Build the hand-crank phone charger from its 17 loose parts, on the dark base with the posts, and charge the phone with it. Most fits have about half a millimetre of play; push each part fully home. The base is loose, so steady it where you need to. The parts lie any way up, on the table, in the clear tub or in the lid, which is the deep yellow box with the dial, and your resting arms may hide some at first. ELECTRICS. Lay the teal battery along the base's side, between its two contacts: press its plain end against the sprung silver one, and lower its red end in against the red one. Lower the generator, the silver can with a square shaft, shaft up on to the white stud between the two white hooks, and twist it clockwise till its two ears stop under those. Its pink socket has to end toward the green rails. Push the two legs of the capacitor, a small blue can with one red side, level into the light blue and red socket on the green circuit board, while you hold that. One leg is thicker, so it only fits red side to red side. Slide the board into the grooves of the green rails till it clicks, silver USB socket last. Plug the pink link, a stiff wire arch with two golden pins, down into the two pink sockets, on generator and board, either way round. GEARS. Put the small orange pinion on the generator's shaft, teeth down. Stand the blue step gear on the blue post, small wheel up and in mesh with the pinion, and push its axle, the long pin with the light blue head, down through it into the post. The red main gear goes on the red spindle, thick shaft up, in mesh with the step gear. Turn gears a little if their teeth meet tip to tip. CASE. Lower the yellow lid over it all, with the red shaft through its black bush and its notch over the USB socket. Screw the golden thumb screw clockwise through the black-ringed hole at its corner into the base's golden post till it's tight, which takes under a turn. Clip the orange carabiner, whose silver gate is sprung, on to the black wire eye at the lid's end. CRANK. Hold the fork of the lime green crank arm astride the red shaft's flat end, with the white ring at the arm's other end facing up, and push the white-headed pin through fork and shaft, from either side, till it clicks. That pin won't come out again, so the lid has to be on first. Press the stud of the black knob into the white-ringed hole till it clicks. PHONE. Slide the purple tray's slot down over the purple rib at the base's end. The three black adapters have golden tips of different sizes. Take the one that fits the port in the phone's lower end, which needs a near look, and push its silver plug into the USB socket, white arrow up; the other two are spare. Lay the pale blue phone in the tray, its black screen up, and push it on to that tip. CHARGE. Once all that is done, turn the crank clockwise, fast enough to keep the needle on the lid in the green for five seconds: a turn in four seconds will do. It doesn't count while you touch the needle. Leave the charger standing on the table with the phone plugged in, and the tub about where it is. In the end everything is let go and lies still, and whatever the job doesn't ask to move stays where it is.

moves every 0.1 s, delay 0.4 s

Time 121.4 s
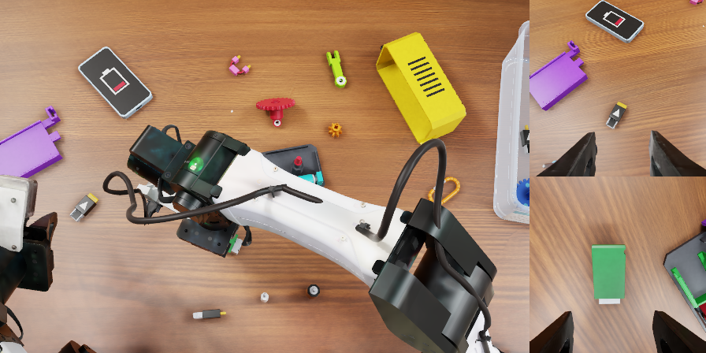C572 R488706299495600502540500591048 L433681296510568572599501485031

R503512497498500497500 L498504497496498499500
R501504499 L498503499
L499502499
hold
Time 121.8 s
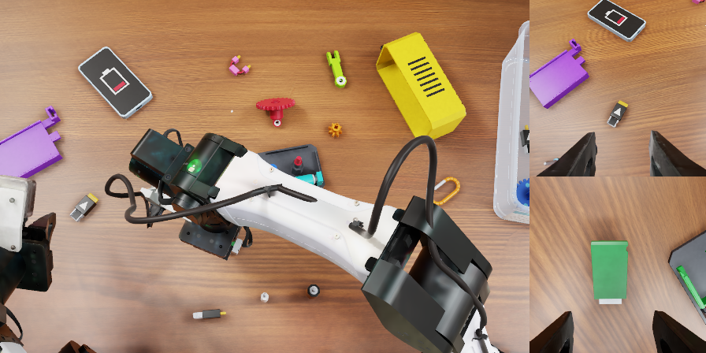C572 R489709298498600500540500591048 L433681296509569572599501486031

hold
hold
R499507500
R498514500
